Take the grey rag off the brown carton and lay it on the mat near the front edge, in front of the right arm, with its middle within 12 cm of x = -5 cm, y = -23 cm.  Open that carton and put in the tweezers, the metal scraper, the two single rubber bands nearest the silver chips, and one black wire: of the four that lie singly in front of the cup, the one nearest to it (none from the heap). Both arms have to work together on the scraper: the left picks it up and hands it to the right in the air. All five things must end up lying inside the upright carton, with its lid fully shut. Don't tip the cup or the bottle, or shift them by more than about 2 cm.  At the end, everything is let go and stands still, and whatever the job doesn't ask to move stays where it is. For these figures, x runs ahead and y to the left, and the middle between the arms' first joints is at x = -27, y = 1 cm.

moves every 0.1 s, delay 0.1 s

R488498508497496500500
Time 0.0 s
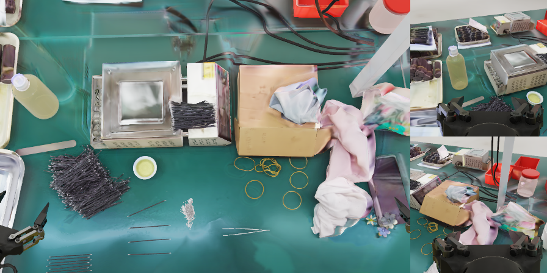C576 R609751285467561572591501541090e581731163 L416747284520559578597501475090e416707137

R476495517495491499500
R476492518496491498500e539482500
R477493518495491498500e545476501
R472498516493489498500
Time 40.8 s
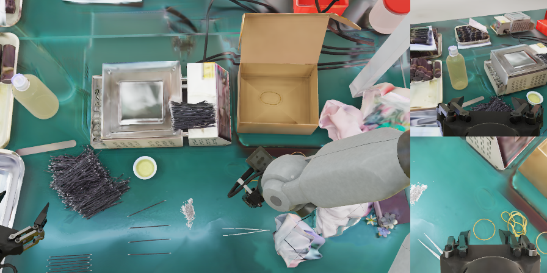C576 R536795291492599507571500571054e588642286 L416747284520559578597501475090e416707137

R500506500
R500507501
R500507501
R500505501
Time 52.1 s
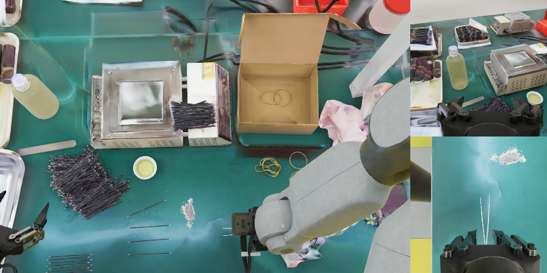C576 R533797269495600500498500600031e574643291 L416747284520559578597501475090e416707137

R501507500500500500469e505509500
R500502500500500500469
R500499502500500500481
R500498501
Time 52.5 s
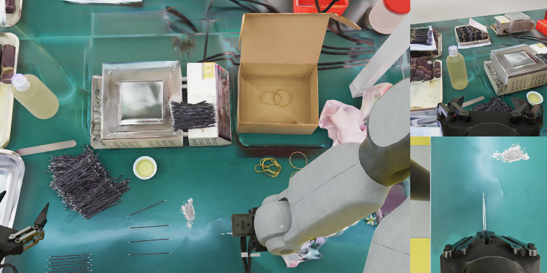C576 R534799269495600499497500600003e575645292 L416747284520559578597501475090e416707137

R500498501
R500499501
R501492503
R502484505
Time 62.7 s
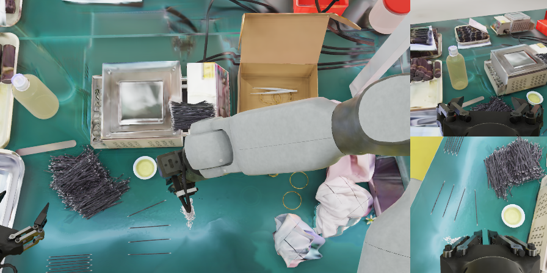C576 R484782292473596491466499594012e568645293 L416747284520559578597501475090e416707137

R484517485498497501500
R487514490
R490509493500498500500e499518503
R492508494e502517502
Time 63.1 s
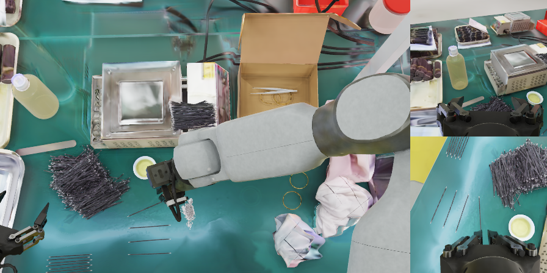C576 R479787288473596489463500593012e565650295 L416747284520559578597501475090e416707137

R492507495499499501500
R495506497
R495505498
R496504498499500501500
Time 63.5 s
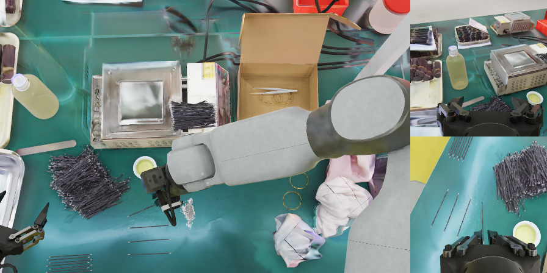C576 R477789286473595488462501593012e564654295 L416747284520559578597501475090e416707137

R497504498e503509500
R497504499
R497503498
R498503499500499500500
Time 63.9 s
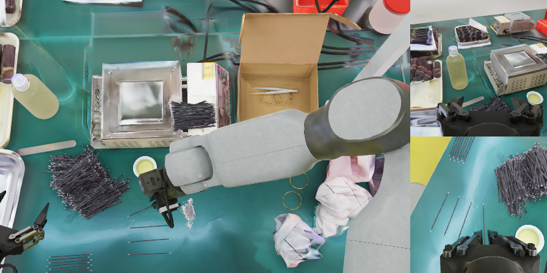C576 R476790285472595487463501593012e564656296 L416747284520559578597501475090e416707137

R498502500
hold
hold
hold
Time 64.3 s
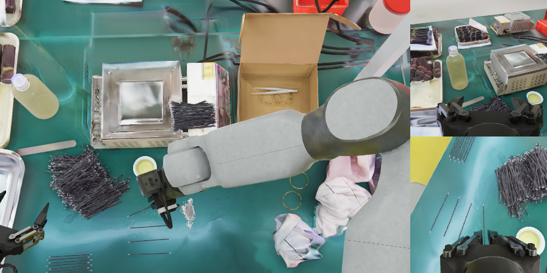C576 R475791285472595487462501592012e563658296 L416747284520559578597501475090e416707137

hold
R498512499
R495525498500498500500
R497524497
R499516498e501520500
R500511499e506518499
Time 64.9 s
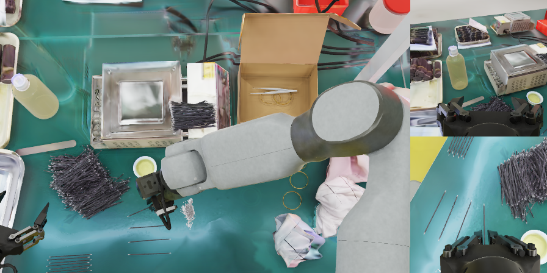C576 R474798284473595487459501591012e560663296 L416747284520559578597501475090e416707137

R499510499
R501506500500501500487
R501503501500500500487
R502502501500500500495
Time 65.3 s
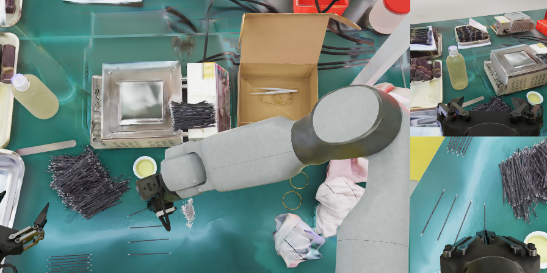C576 R473801284472595487460501592001e562667296 L416747284520559578597501475090e416707137

R502501501
R502501501
R502501501
R502494503
R503486505
R502472509
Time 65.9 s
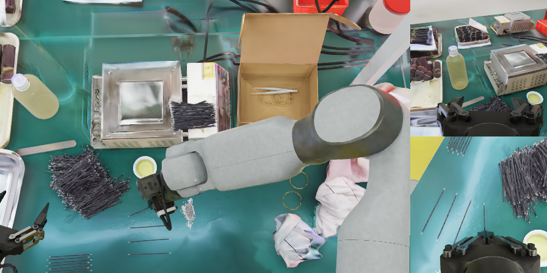C576 R474799285472595487460501592001e563665296 L416747284520559578597501475090e416707137

R500462513
R498473511e511487498
R498489506e507498499
R498497499
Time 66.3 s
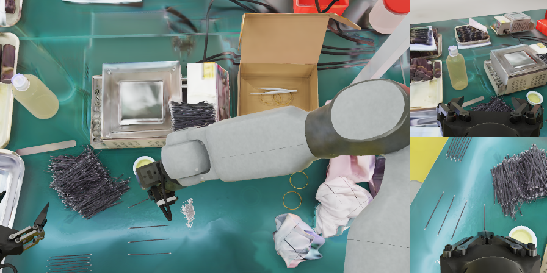C576 R475790288472595487460501592001e566659295 L416747284520559578597501475090e416707137

R498498498
R498498498
R498498499
hold
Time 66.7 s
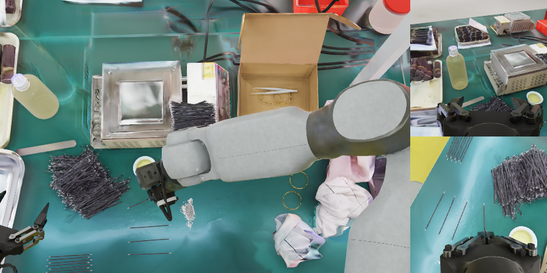C576 R474789288472595487460501592001e567659295 L416747284520559578597501475090e416707137

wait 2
R511493508501502499500
R523487515502504499500
R522488516502504499500
R524489517502504499500
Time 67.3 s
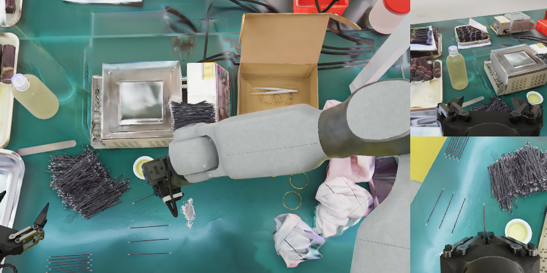C576 R480786292472595489463500593001e572656294 L416747284520559578597501475090e416707137

R527487518502504499500
R531485521502504499500
R521489514501503500500e511480493
R521489515502503500500e510479493
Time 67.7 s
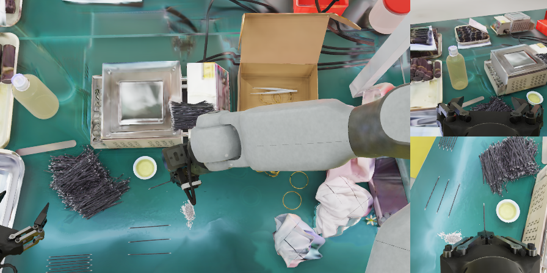C576 R490780299472596493469498595001e580649290 L416747284520559578597501475090e416707137

R527488517503503499500
R530485521503505499500
R521490514501504499500
R521490514502503499500
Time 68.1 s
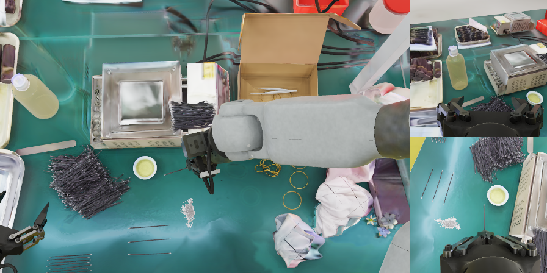C576 R499775305472596497473496596001e586642287 L416747284520559578597501475090e416707137

R526488517502504499499e513483489
R531485521502505499499e516481486
R522490515502503499500
R522492515502503499499
